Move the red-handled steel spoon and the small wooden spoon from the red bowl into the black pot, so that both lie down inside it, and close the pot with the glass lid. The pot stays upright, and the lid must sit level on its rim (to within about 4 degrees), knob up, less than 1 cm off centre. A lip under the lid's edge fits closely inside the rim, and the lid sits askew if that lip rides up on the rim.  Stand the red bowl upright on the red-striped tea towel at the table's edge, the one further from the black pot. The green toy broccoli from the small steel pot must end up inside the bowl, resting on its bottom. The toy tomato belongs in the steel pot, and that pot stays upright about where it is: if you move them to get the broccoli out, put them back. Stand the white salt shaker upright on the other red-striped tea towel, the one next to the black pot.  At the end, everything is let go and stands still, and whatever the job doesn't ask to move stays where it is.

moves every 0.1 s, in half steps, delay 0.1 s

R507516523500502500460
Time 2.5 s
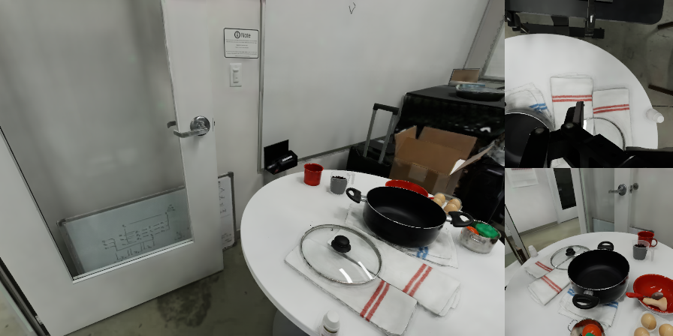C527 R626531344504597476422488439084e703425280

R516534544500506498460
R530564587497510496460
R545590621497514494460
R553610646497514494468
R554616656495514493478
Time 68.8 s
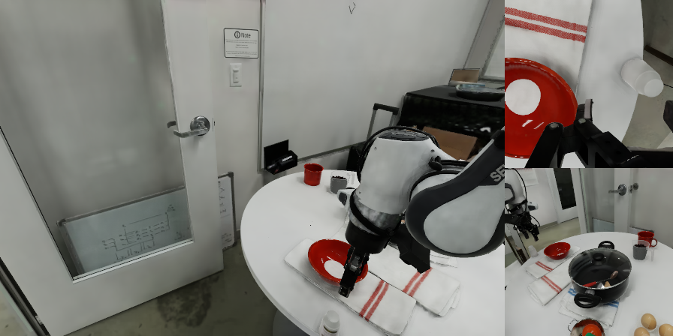C527 R553620341493600496447492416068e627470315

R462552475508486487500
R478550499505496491500
R488542512503500494500
R488526512
R486514504
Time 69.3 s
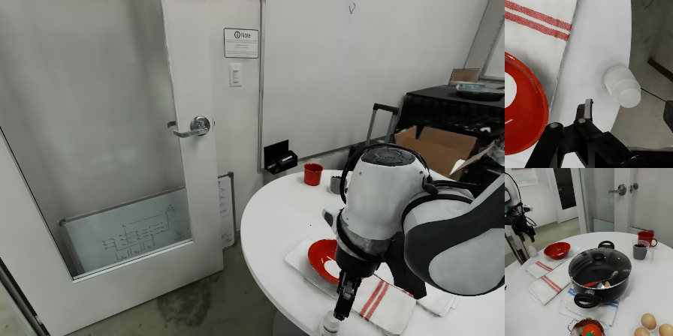C527 R549625336499600500454499411068e622474308

R484508500
R486508498
R490508497
R494508497
R497508496
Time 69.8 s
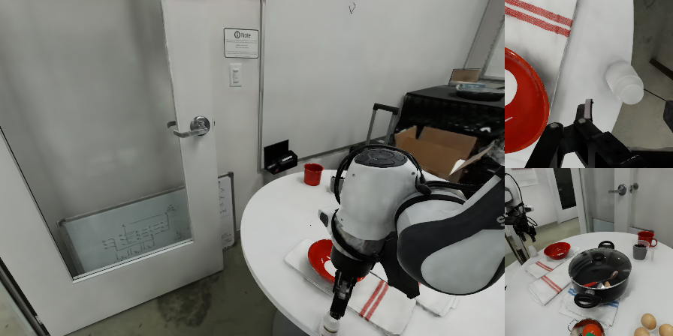C527 R548625336500600500454500411068e622476308

R500504498
hold
hold
R502496502
R502496502
R502496500
R502496498
R502496498
R502496498
R502496500
R502496500
R502496500
R502496500
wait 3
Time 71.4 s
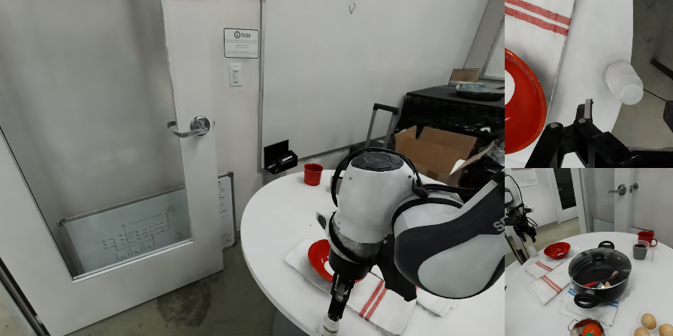C527 R547626336500600500454500411068e621477308

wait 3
R497518494
R490538489498498500500
R486554488
R482570488
R479578491
R477582495
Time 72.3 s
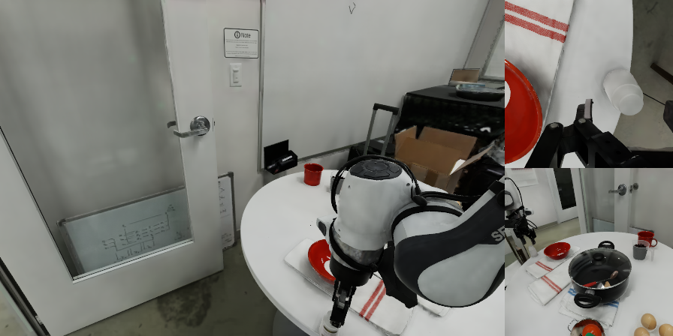C527 R548630335502600500454501411068e620480307

R479576497
R480568499501500506500
R476550499501500508500
R474536500501500508500
R472524500501500508500
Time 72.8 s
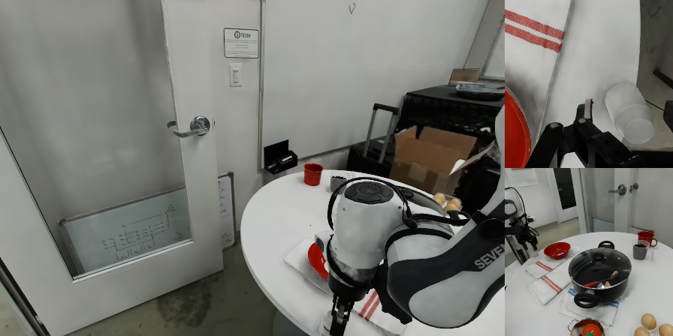C527 R549640334504600499455501411068e618487308

R472520500501500508500
R474518500501500508500
R478520499501500508500
R482520499501500506500
R488516500
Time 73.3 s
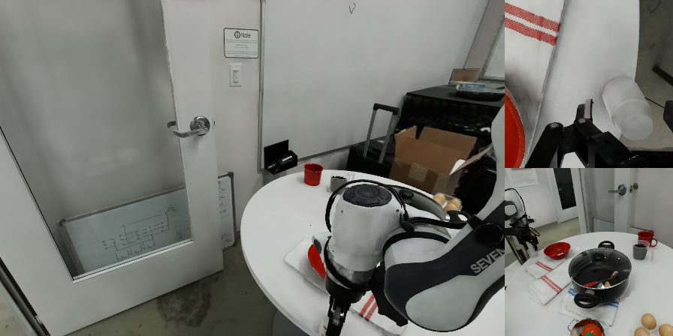C527 R547641334502600500455501411068e618489308

R492510501
R496502503
R498496502
R500494502
R502494502
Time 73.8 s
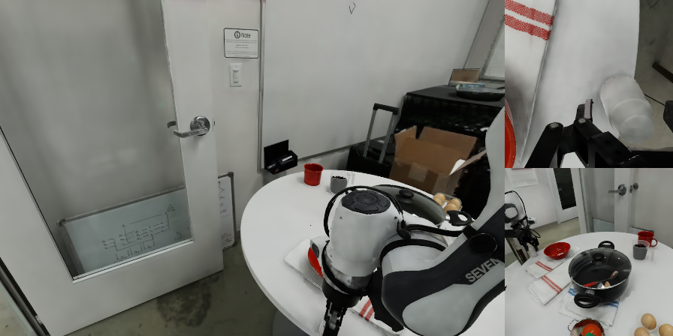C527 R546643334500600500455500411068e617492308

R504496501
R506496499
R506496499
R506496497
R504496497
R504496497
R504496497
R504496497
R504496499
R506496499
R506496499
R506496499
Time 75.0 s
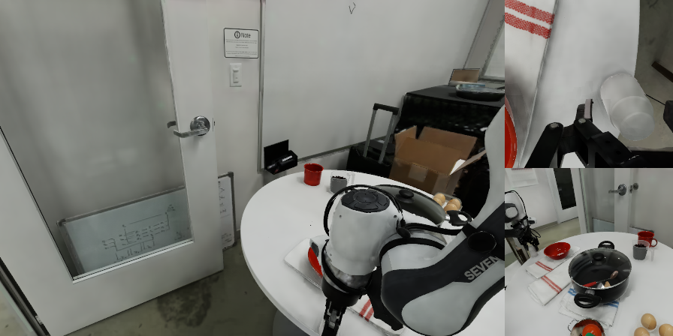C527 R545643334500600500455500411068e617491308

R504498499
hold
hold
hold
hold
R500500500500500500460
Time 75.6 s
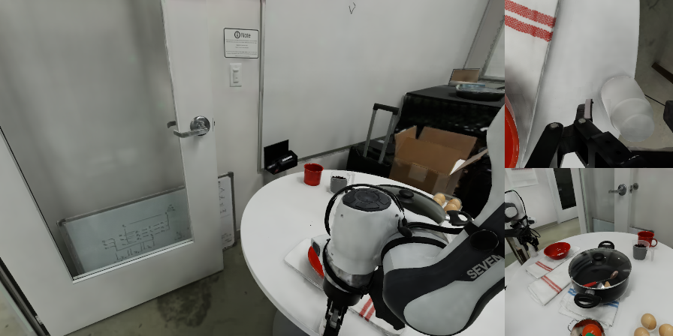C527 R546642334500600500455500411068e617491308

R500500500500500500460
R500500500500500500460
R500500500500500500460
R500500500500500500460
R500502500500500500462
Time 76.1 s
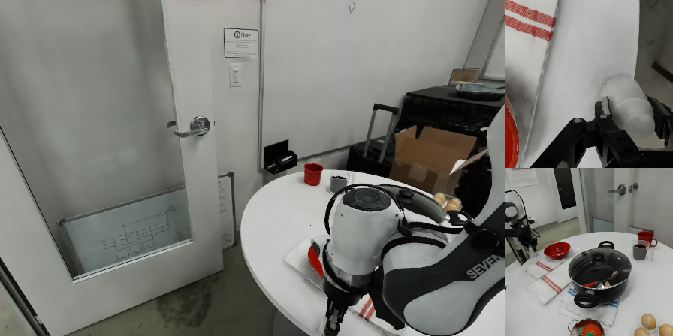C527 R546642334500600500455500411038e617491308

R500502500500500500462
R500502500500500500462
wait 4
R500472500
R500444500
R518398512500502500490
R540360525500504500490
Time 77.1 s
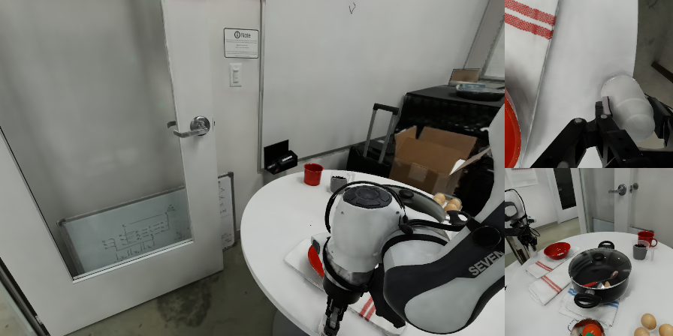C527 R546640334500600500455500411037e618488309

R588374552500514498490
R632402576499524496490
R662444592497528496490
R671474597500532498490
R665488598500532502490
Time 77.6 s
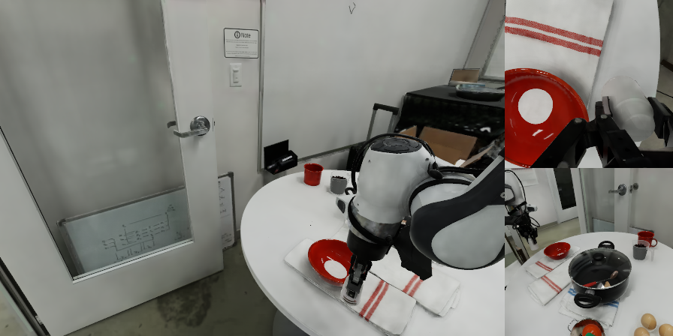C527 R562623346502600500445501417037e626470313

R659494595501530504490
R651492596501530506490
R647490597503530506490
R643494597503528506490
R639498598503528506490
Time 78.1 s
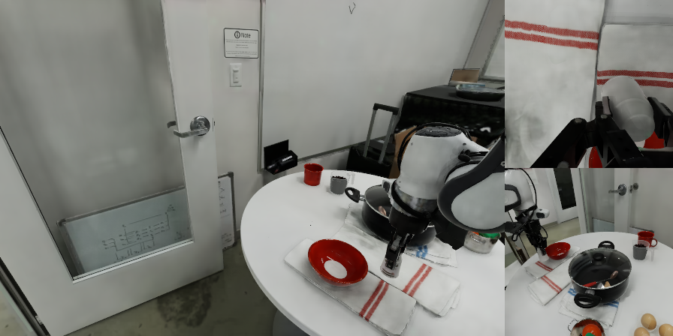C527 R594624365503600499428501430037e636464326

R610530581503522506490
R582558563503518508490
R538578539503512508490
R507592521505506505490
R488588516505502505490
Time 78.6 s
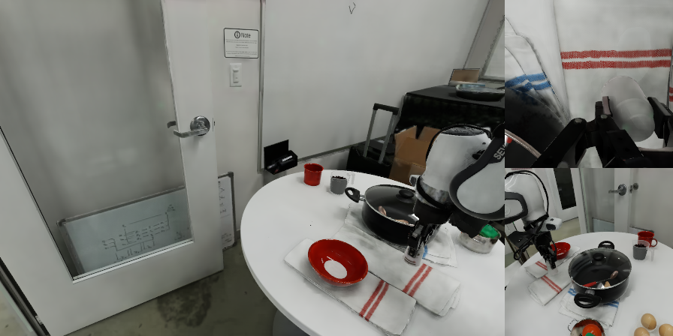C527 R615630376502600498420500441037e643466338

R478578517505500505490
R477556521505500505490
R482536527507500505490
R484520531507500505490
R486512528507500505490
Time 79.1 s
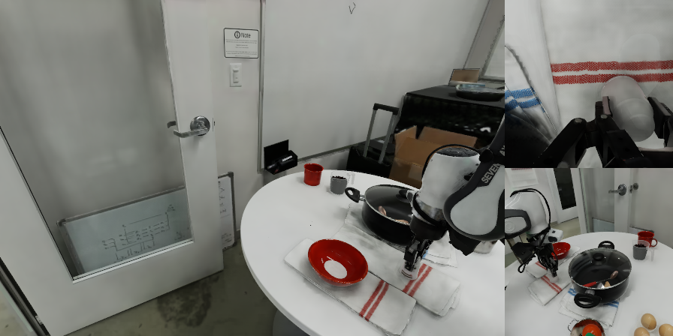C527 R614640375502600497420500440037e641475341

R487510526505500503490
R489510526505500503490
R491510521
R496510515
R499508506
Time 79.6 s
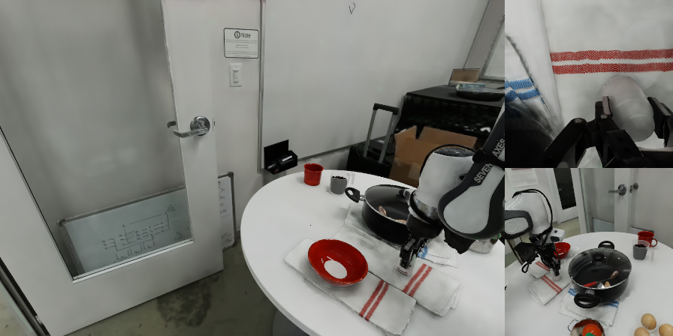C527 R613640378500600499420500441037e640476342

R500504502
hold
hold
R502500500500500500528
R502500500500500500528
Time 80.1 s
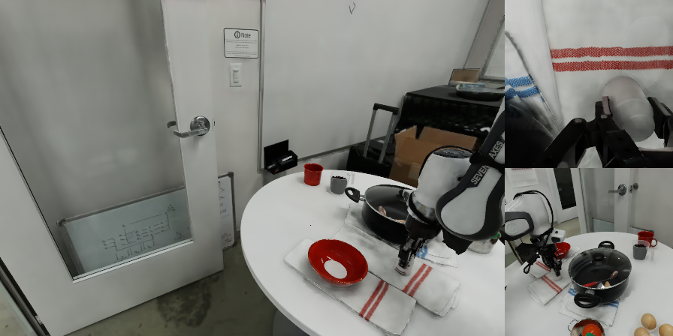C527 R612641378500600500420500440037e640477342

R502500500500500500528
R502498500500500500521
R500498500500500500512
hold
hold
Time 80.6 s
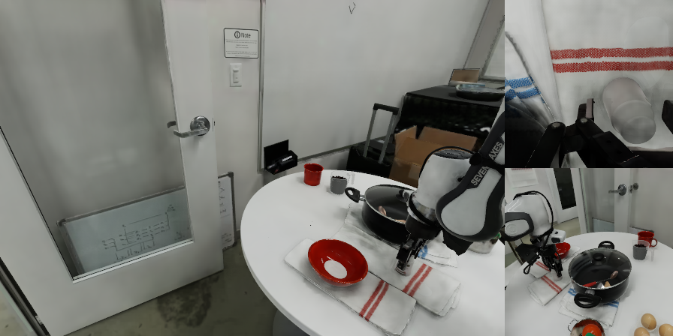C527 R613642378500600500420500440066e640477342

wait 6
R500468500
R500442500
R502390498
R507346493
R546336498495490497491
R583338501495478495491
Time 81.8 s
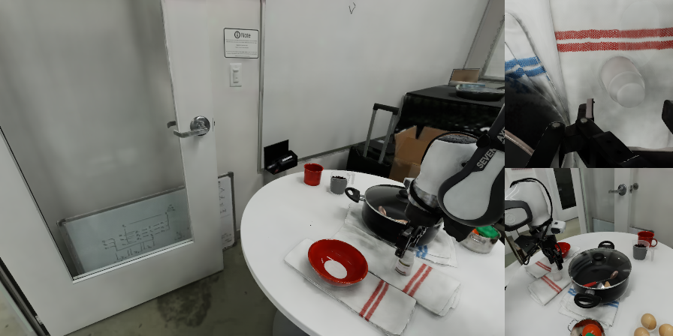C527 R610630382498600502420499440065e644469340

R633388514495462495494
R669436523495450493500
R688476532495444493500
R687496538495442495500
R675502540496440499500
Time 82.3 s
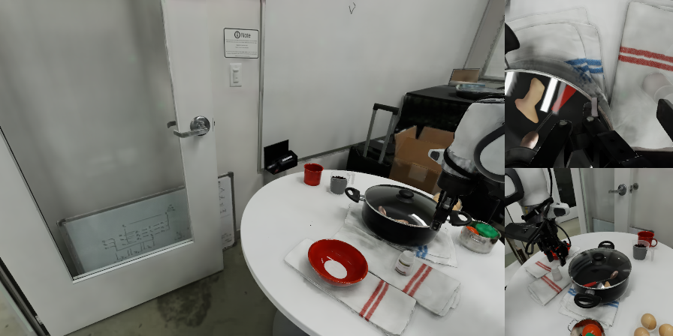C527 R634614390500600501437501422057e660453340

R662502544498438502500
R656502545498438502500
R654502547500440502500
R648516548500440502500
R640528551500440502500
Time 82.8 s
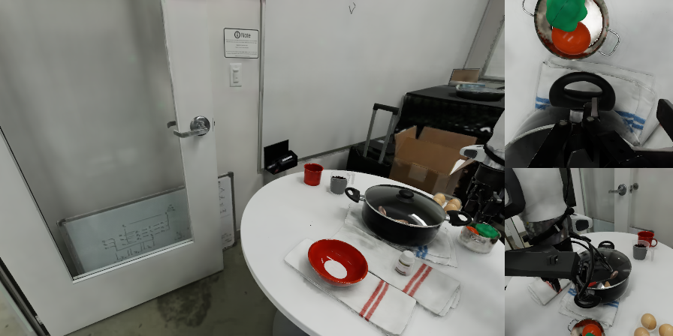C527 R669615400501600500470500405057e682453350

R611554545498448502500
R584576539498458502500
R542582524498472502500
R510580517498482502500
R490558512500490502500
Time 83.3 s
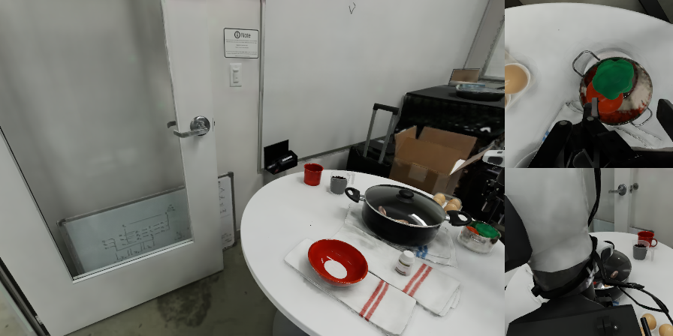C527 R691623406500600499496499400057e698459357

R483536510500494500500
R487518508
R491508507
R493504505
R494504503
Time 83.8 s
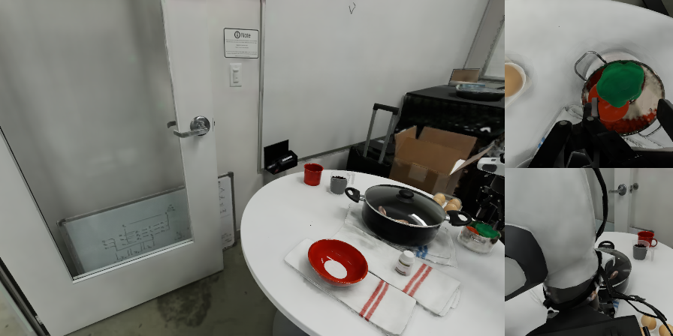C527 R690628407500600499498499400057e699465360

R494506501
R496506501
R500504500
hold
hold
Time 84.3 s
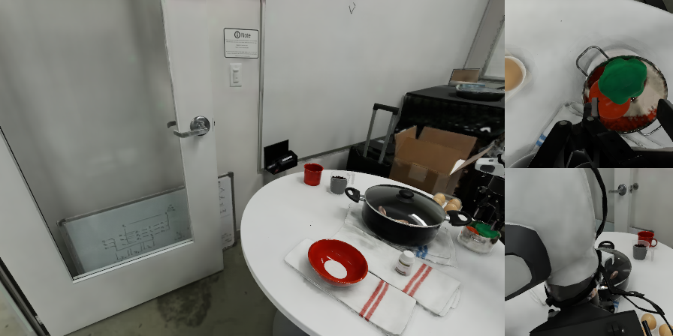C527 R688629408500600499500499400057e698465360

hold
hold
hold
hold
hold
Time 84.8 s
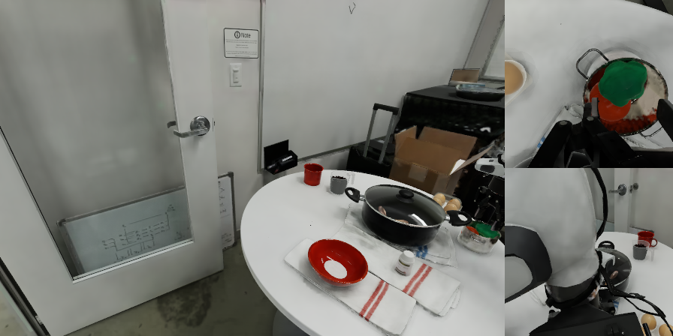C527 R689629408500600499499499400057e698466360

R498508502500476500500
R499516504500454500500
R501524504500458502500
R504530501500470502500
R506532501500484502500
R506532503500490502500
